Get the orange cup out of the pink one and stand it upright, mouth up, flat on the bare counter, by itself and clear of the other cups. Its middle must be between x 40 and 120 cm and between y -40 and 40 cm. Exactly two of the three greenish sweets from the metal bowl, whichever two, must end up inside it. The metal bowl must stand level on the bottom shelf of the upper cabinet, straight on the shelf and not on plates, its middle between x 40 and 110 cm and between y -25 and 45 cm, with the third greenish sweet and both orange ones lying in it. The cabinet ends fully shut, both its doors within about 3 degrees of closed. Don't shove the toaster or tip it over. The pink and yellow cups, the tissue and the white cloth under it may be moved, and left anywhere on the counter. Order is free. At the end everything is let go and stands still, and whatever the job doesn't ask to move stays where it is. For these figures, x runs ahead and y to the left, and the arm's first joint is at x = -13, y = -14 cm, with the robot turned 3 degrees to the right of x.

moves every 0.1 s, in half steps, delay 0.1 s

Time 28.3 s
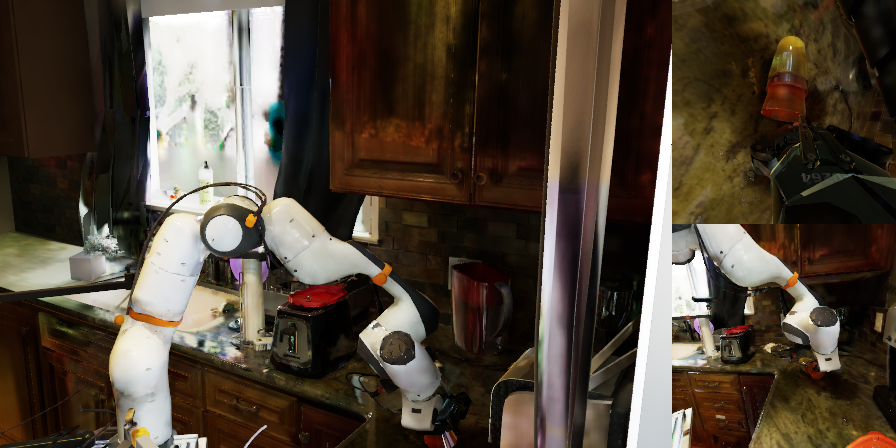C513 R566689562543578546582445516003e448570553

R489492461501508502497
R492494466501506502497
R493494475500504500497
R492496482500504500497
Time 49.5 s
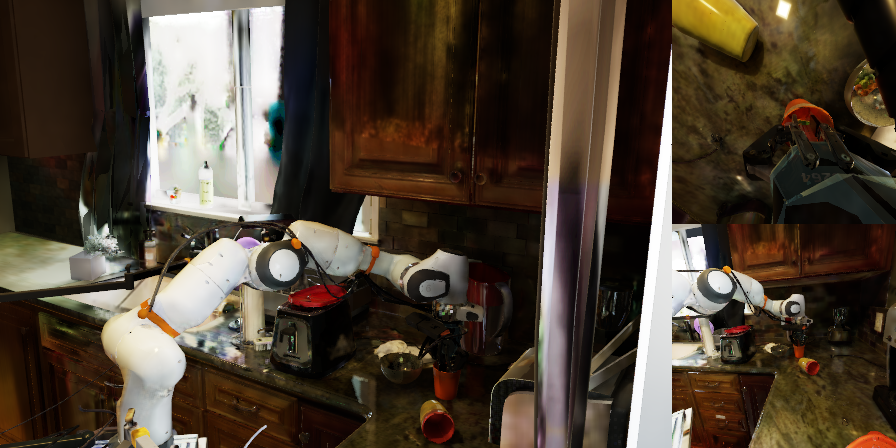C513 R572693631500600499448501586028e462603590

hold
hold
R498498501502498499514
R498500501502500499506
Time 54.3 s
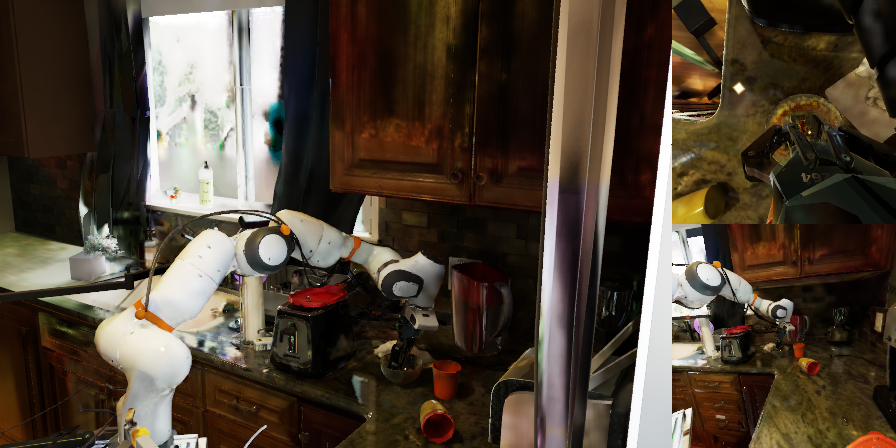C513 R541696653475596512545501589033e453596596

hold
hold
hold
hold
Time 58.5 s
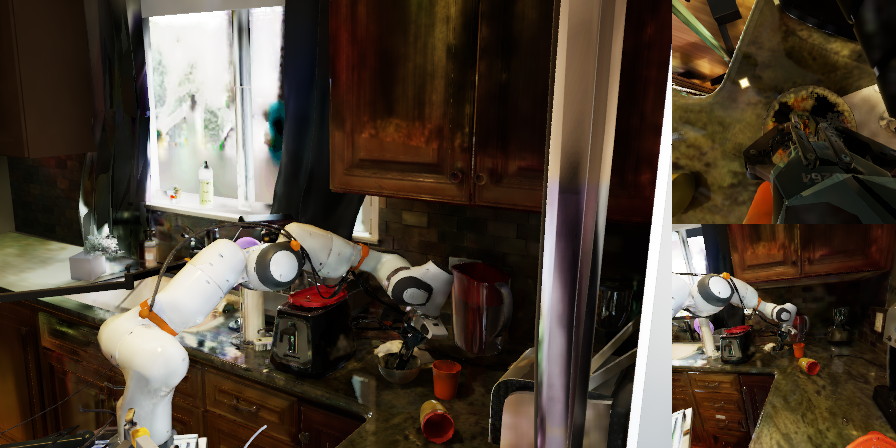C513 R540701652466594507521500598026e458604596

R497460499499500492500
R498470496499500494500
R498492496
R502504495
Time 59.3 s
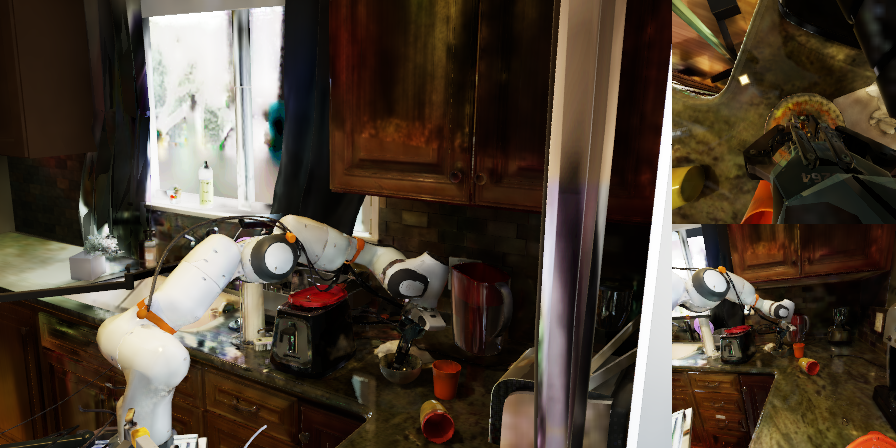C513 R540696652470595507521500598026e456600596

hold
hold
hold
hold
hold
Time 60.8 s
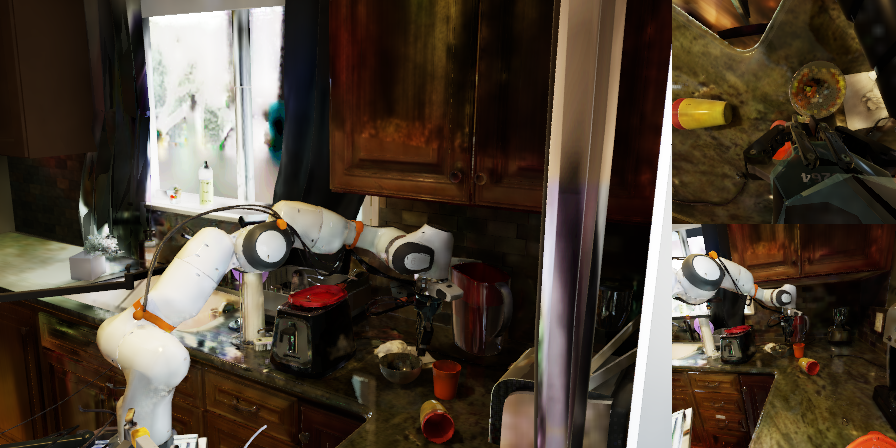C513 R557678640490600501499499600026e454593592

R532504484499496494500
R533500485499494494500
R540502478499494492500
R524504485
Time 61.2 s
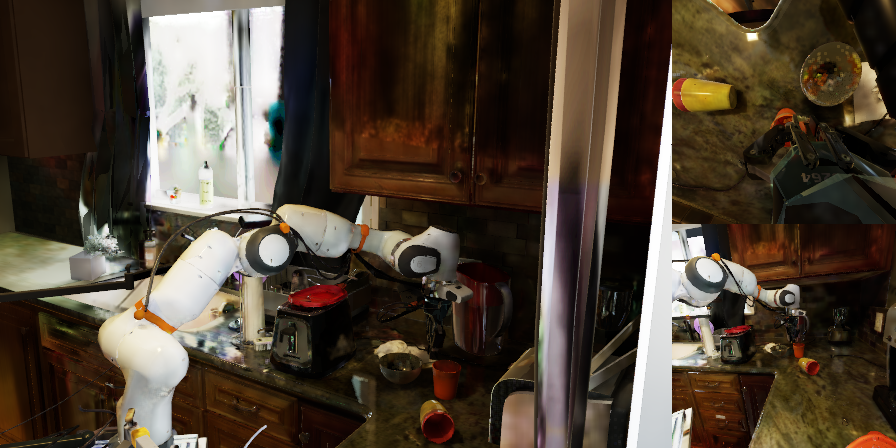C513 R564679636495600501494499600026e457595591

R516502493498496496500
R516500493
R521502488498496496500
R517502490
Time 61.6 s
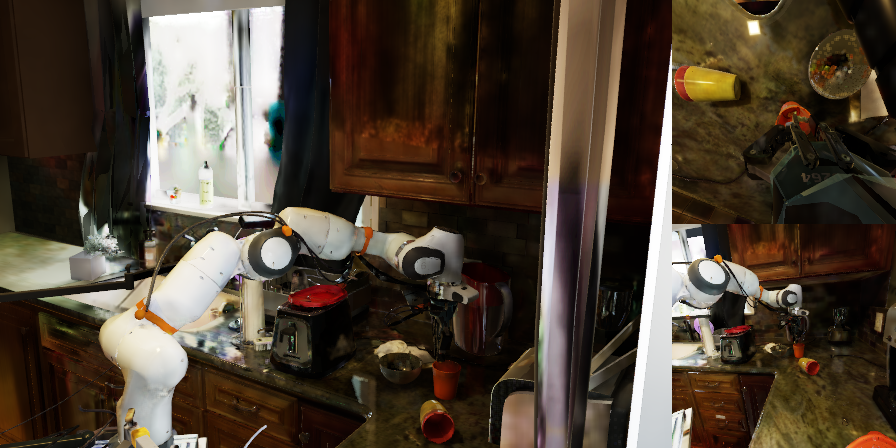C513 R568679634497600500492500600026e458597590

R514500496501498497500
R516500493501498497500
R516502491499496498500
R513502494
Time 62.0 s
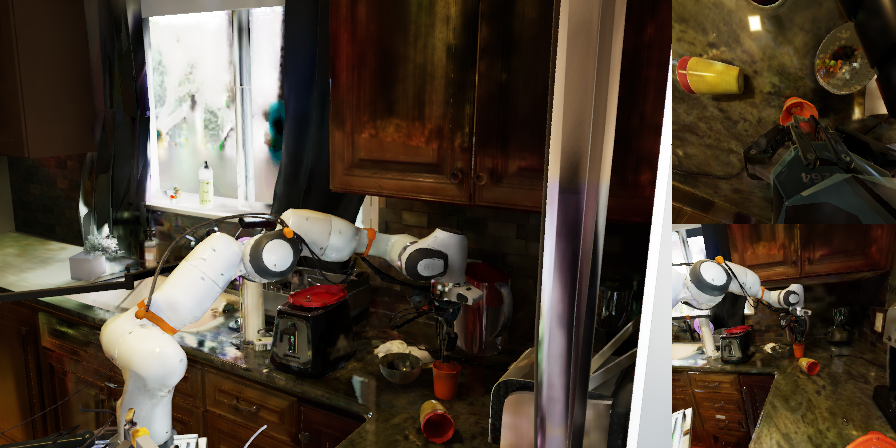C513 R571679632499600500490500600026e460598589

R509502500
R504502500
hold
hold
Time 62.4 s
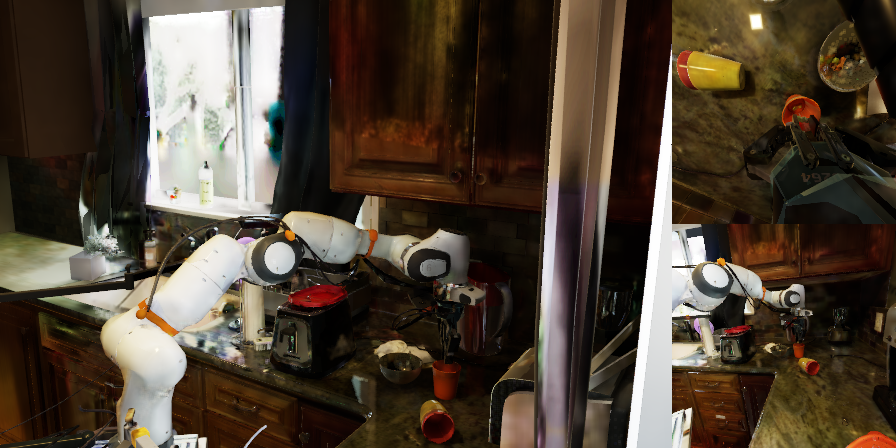C513 R572679631499600500489500599026e461599589

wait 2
R502520499
R502538499
R502532499
R501524502
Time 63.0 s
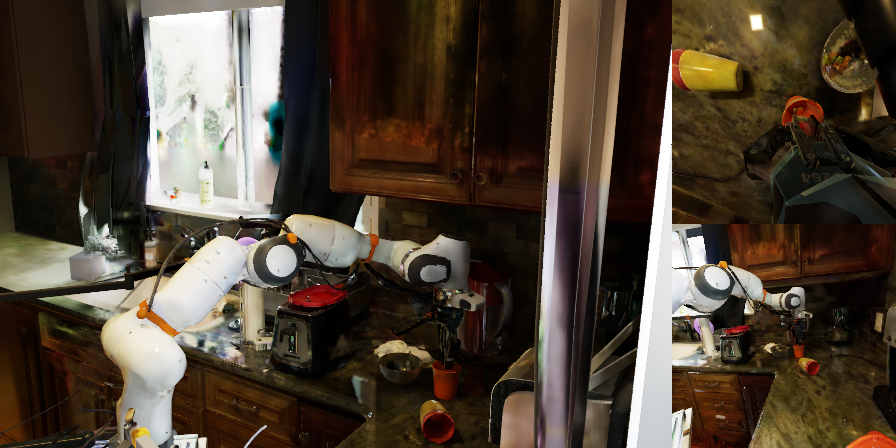C513 R572684631499600499489501599026e461601589

R498516501
R498524501
R501518502
R501512502
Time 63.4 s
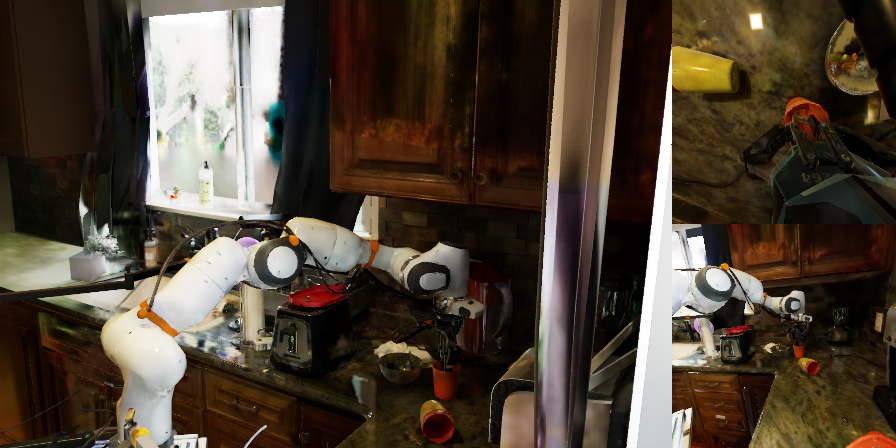C513 R572688631499600499489501599026e461602590

R501510502
R501516502
R501518502
R501514502
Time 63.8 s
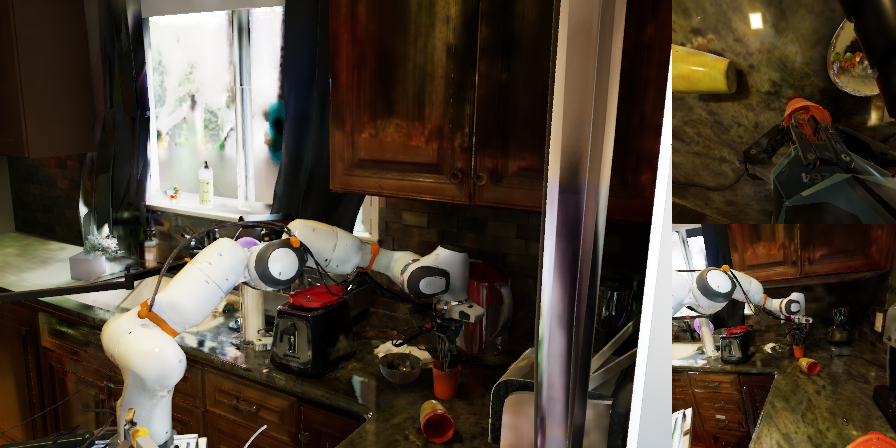C513 R572691631499600499489501599026e462602590

R500510500
R501506502
hold
hold
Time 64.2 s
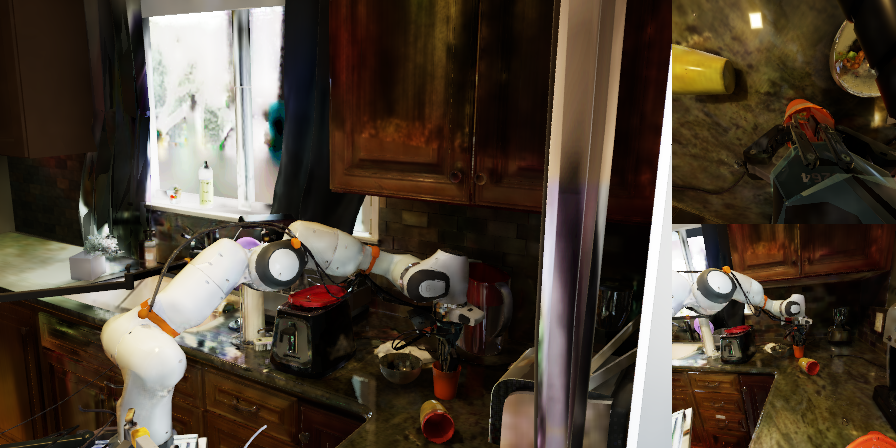C513 R572693631499600499489501599026e462603590

hold
R500500500501500497509
R500500500501500497509
R497500499500500500508
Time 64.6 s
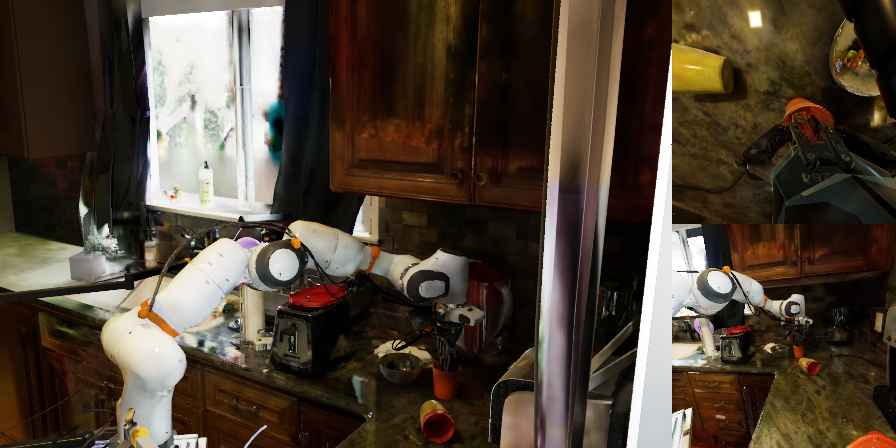C513 R573692631500600500489500599031e462603590

hold
hold
hold
hold
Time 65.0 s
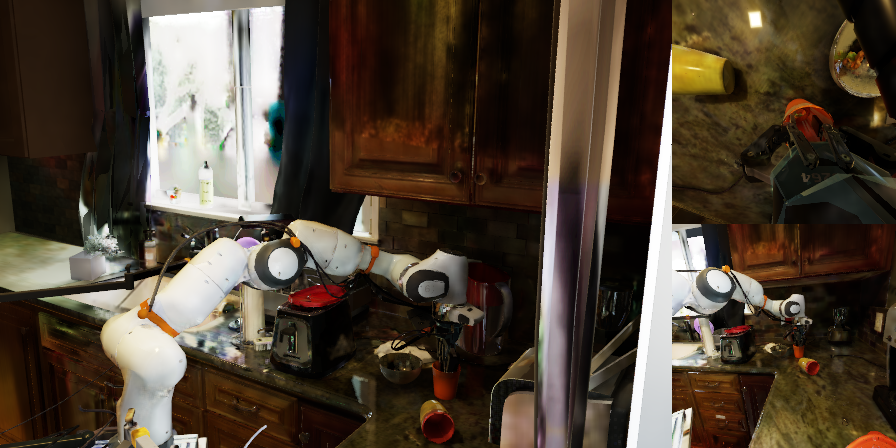C513 R572692631499600500489500599035e461602590

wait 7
R500468500
R500434500
R496408500499498498521
R493408499497496497521
R488424499491486489519
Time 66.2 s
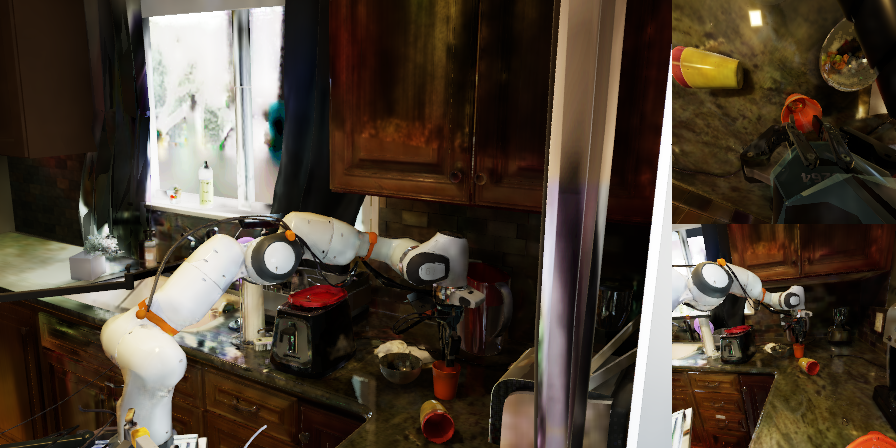C513 R573679632501600500488500599041e459597589

R483428497487476482510
R479426496486474478500
R478426495486474478500
R482428495486474478500
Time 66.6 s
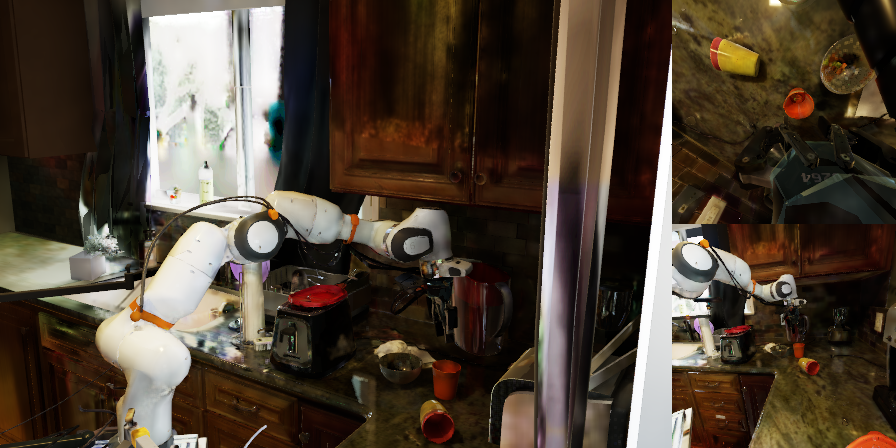C513 R570663632515599492472512595056e450586589

R481430496487474480500
R478430495487476480500
R482428495488476477500
R481428496488474477500
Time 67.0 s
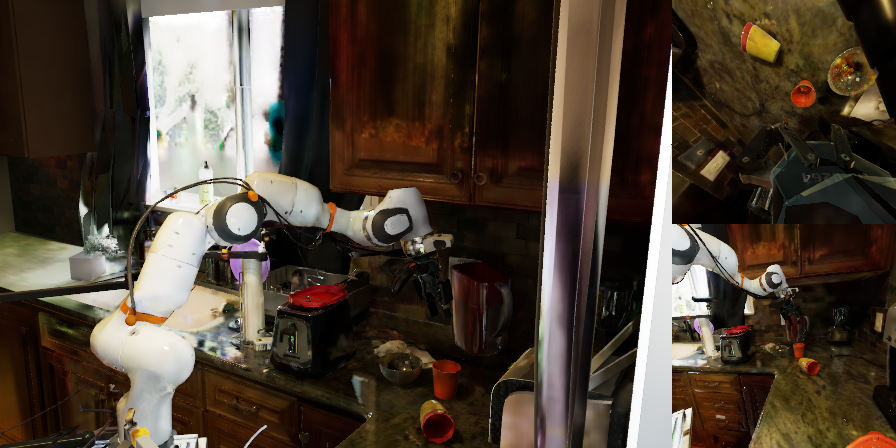C513 R567647632533594488457527586056e439574586

R481428496487474480500
R481428496487474480500
R481428497486474478500
R479430498488474477500
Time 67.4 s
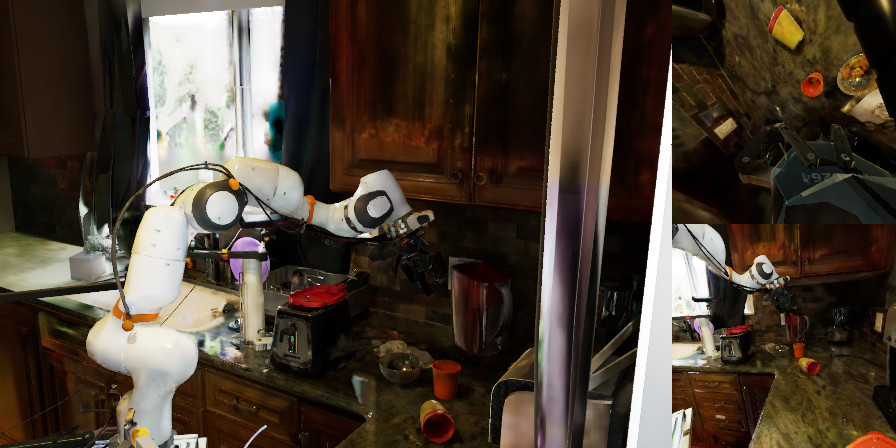C513 R564631632550586487446542573056e429566579

R481428496488476477500
R482426495488476477500
R481428497486474478500
R479428498488474479500
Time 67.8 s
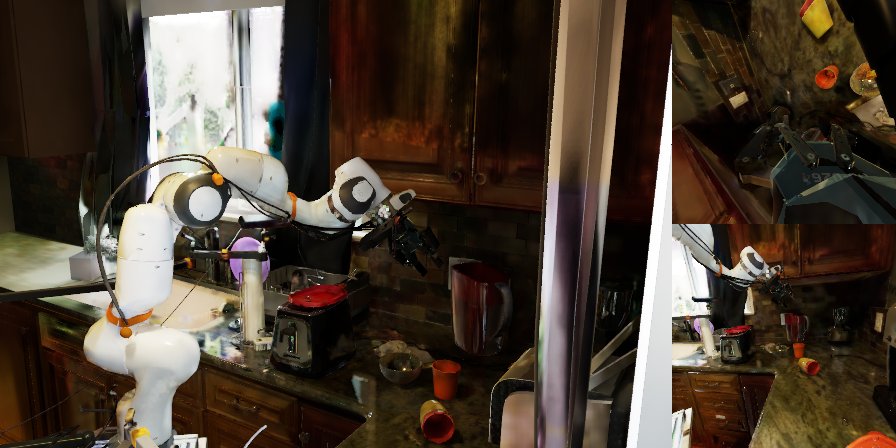C513 R561615632566575490442558557056e422560568

R481428497488474479500
R481426497488474477500
R480428500488474477500
R480428500486474478500
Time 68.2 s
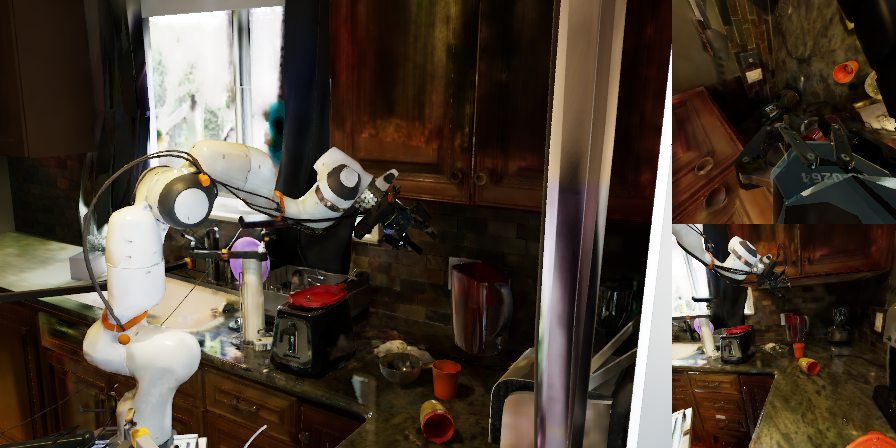C513 R558600632578562498443572539056e417556557

R482426499486474478500
R482426499488474479500
R479428498488474479500
R481428497488474477500
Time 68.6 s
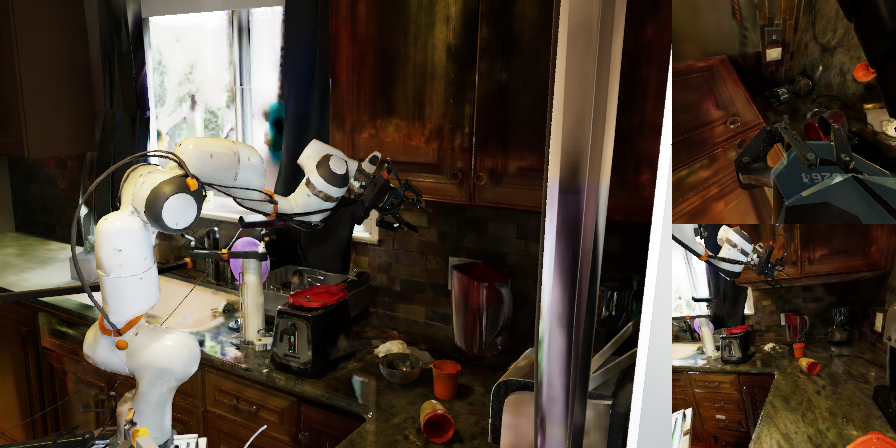C513 R555584632586549509450584521056e413555547

R480426500488474477500
R486428502488474477500
R492426501486474478500
R521432513489476481500
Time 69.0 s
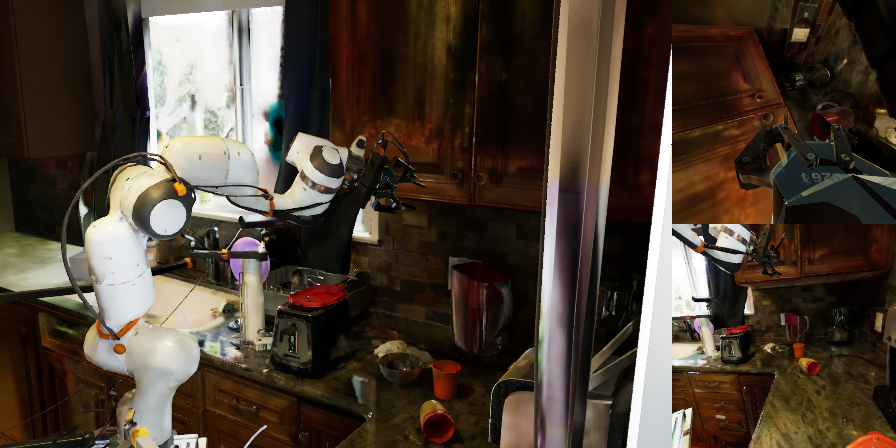C513 R552568633591536523462593503056e411555541

R549436522490480483500
R561450530492484486500
R557460529493486490500
R527478512498492495500
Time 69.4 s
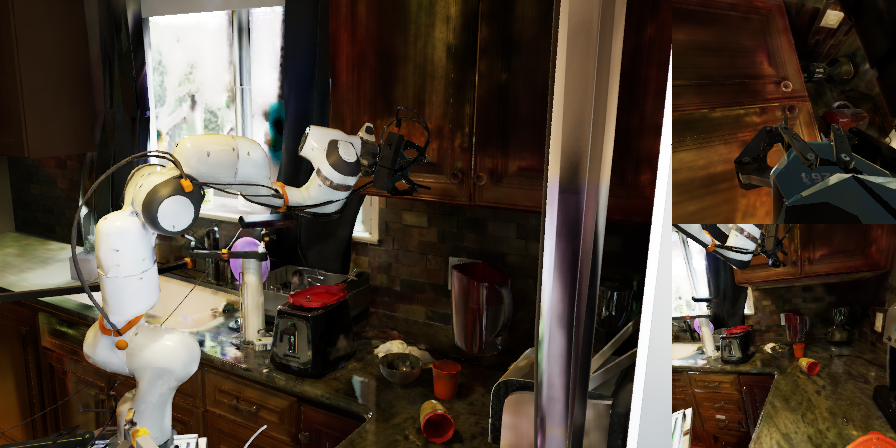C513 R561557637590527533474596492056e415555547

R507490501
R493500499
R497498497
hold
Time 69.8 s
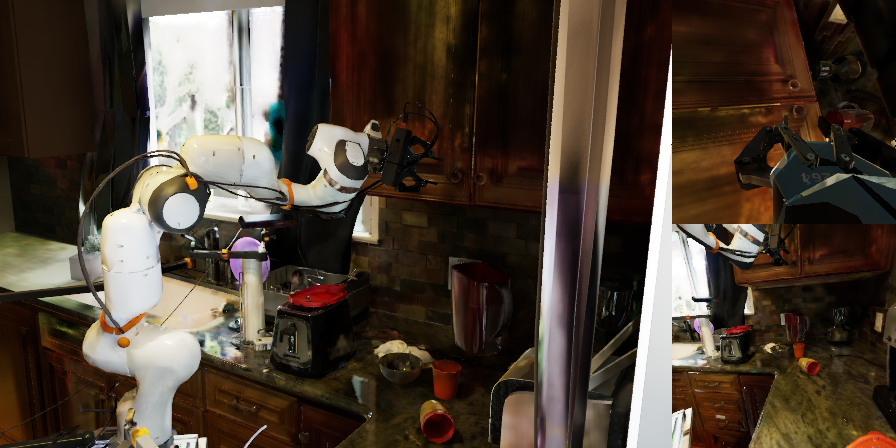C513 R564555638590526535476597491056e417556551

hold
hold
hold
hold
hold
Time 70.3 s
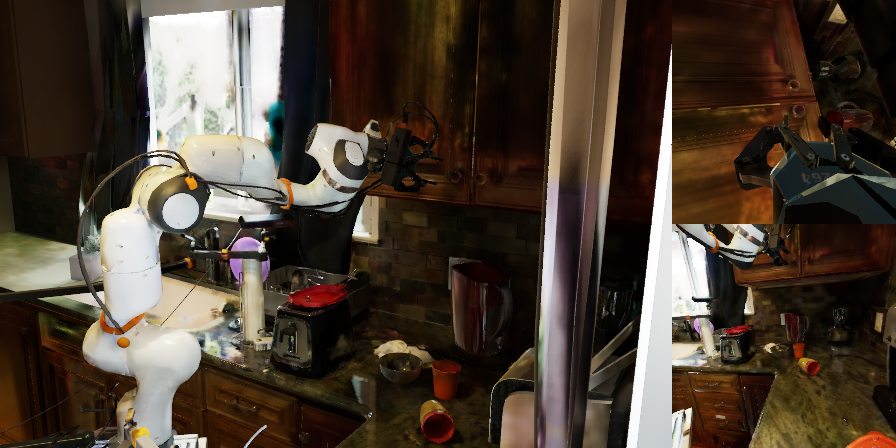C513 R564555638590526535476597491056e417556551

hold
R519508509
R537512514
R536510517
R528504514
R522502505
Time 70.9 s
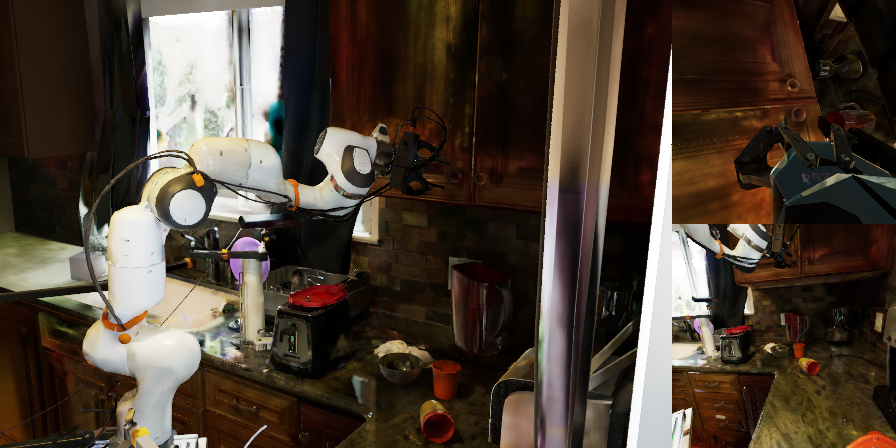C513 R569558640590527535475596491056e420557558

R527504506
R521504513
R514500507
R511498504
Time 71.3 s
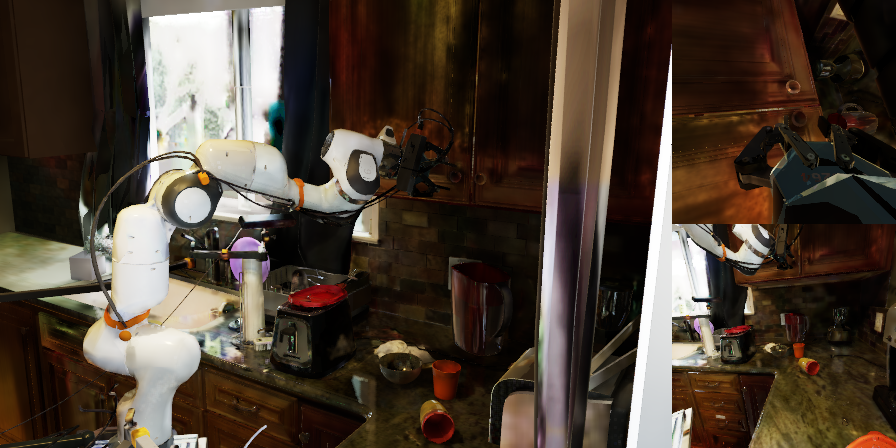C513 R573559641590527535475596491056e422558562

R513500505
R517502508
R517502510
R511498506
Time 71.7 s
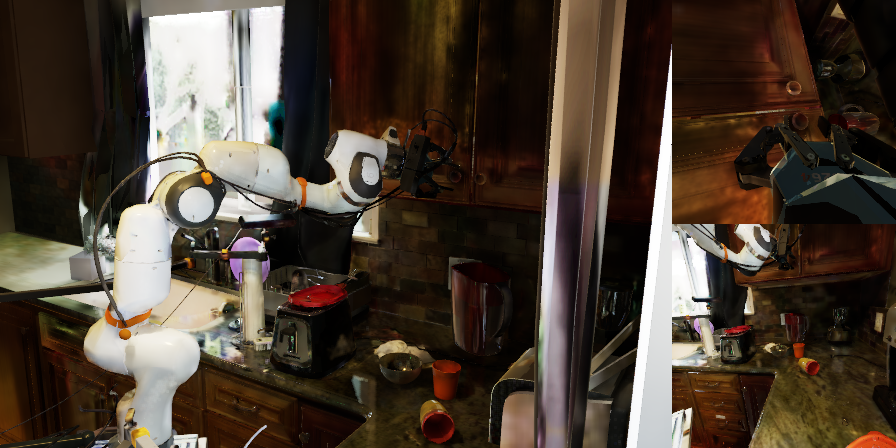C513 R575560642590527535475596491056e423559564

R506496504499500498460
R501496502499500498460
R501498502500500500460
R503498501500500500460
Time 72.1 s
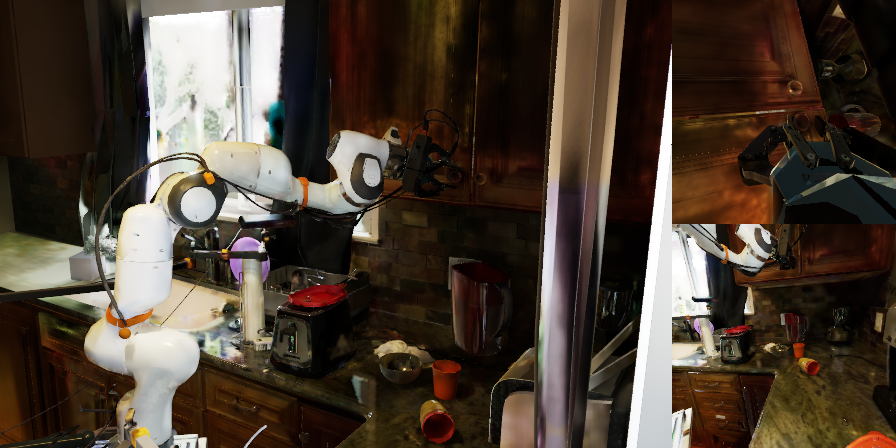C513 R576559643590526535476596490040e424559565

R503500501500500500465
R503504501500500500470
R503504501500500500470
R502504499500500500470
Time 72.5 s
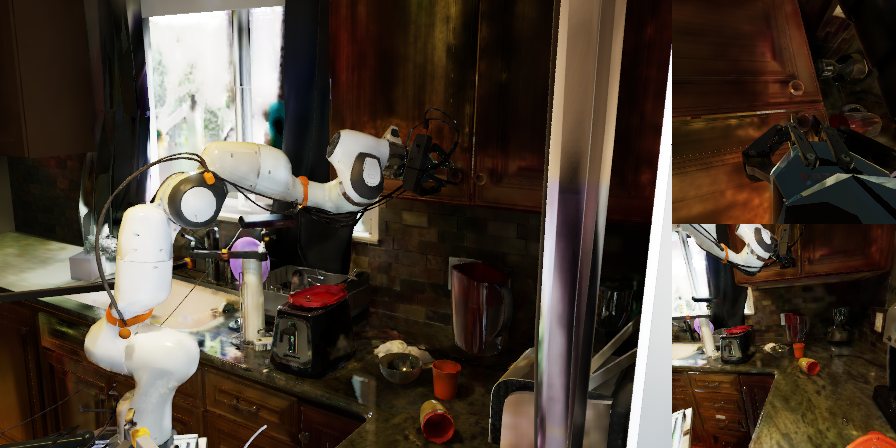C513 R576559643590526535476597490030e423559564

hold
R500504500
R502504499
R502504499
R502504499
hold
R500504500
hold
R502504499
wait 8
R481502478500502500490
R463500457500504500490
R445500441499504503490
R444500444499504503490
R447500449499506503490
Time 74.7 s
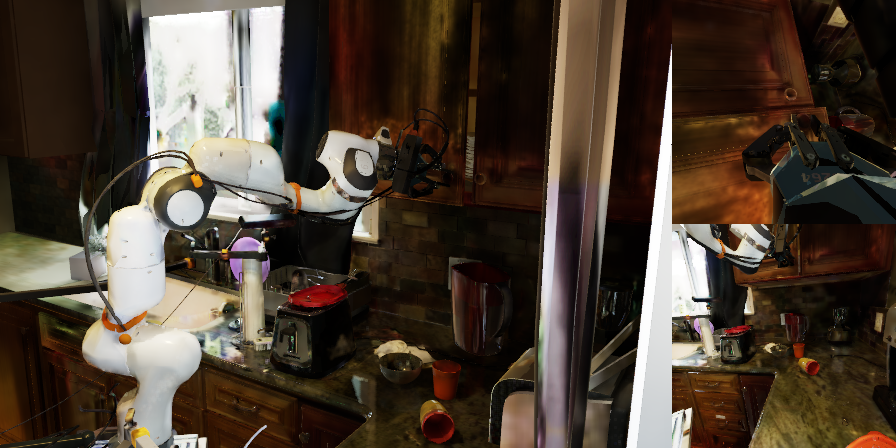C513 R569559635591526533475596491030e419557554

R446500452
R442500454499504503490
R440500454501506502490
R439500457500506500490
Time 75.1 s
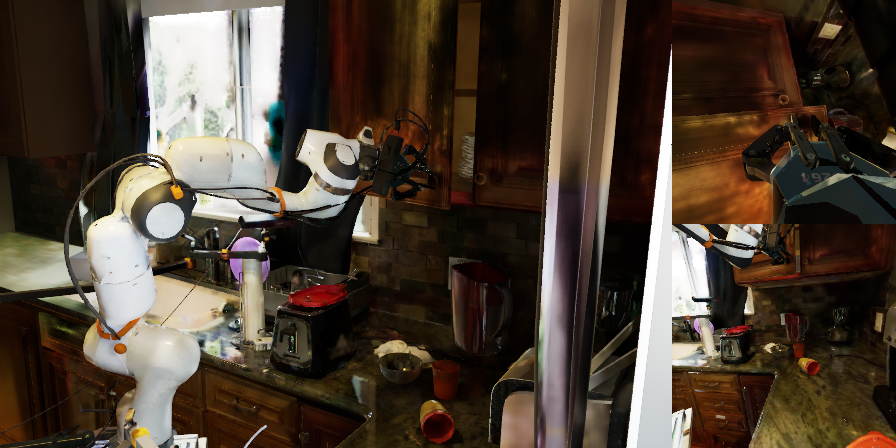C513 R558559625591527530474596491030e412556538

R438500460500504500490
R435500463499504503490
R434500464499506503490
R433500467
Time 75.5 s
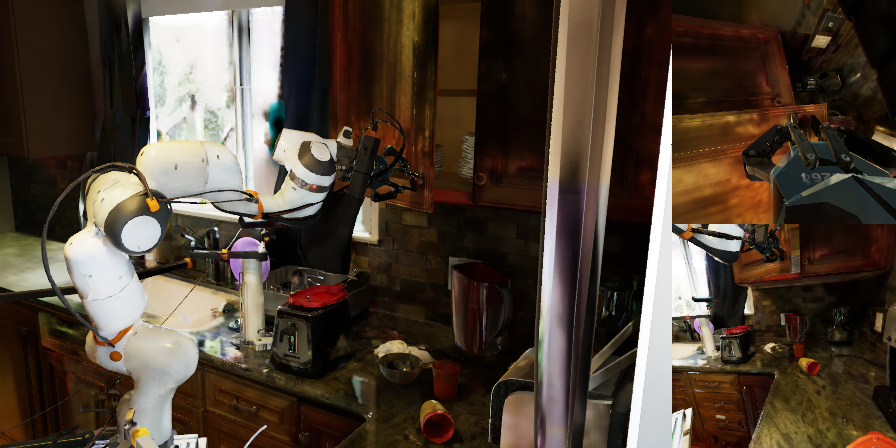C513 R546559617592528527473596492030e402557526

R432500469500504500490
R431500474
R430500476500506500490
R429498479500504500490
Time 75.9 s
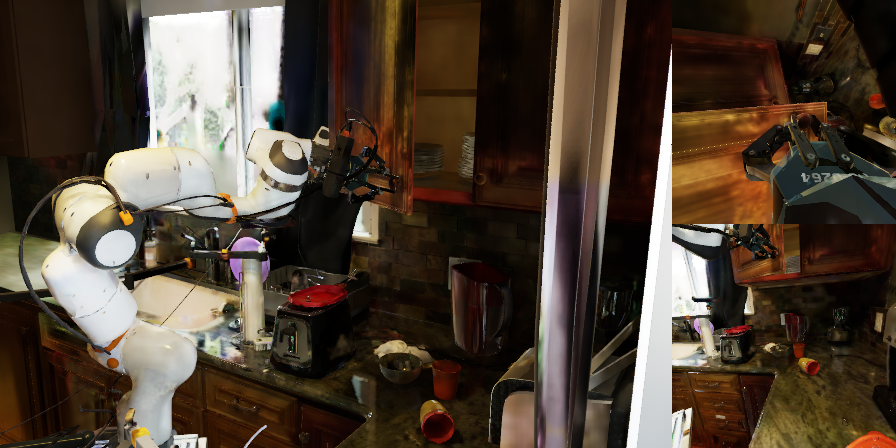C513 R532559611593529524472596493030e393561516

R427500480499504503490
R427498484499504503490
R426498487
R425498489500504500490
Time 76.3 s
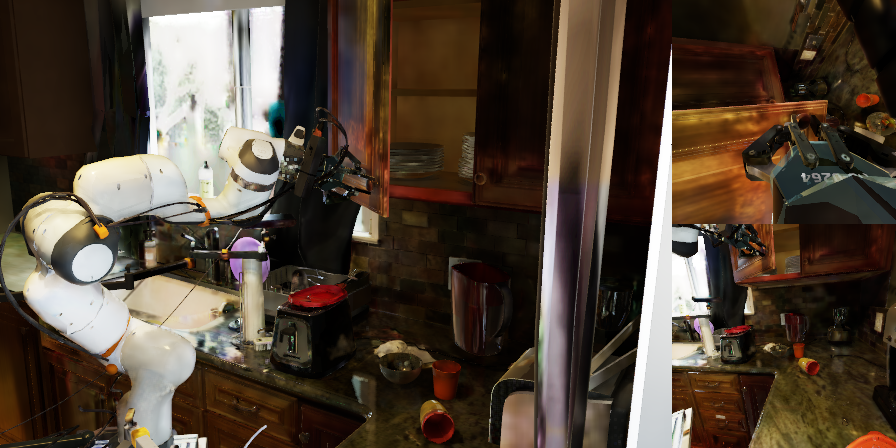C513 R518559607593530520471595493030e383566509

R424498492
R426498496501504502490
R425498498
R426498500501504502490
